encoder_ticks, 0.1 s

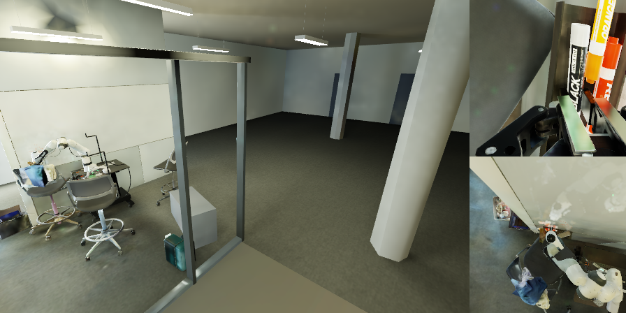R joints 17 39 -44 -107 25 143 133, 604 -296 129, 5 -22 -97, 17 -96 23, 15. Camera 822 4220 1611, -68 -65 -35, -69 72 0
2245,2493,1544,828,2328,3675,3558,15

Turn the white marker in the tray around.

2249,2493,1538,828,2323,3669,3565,0
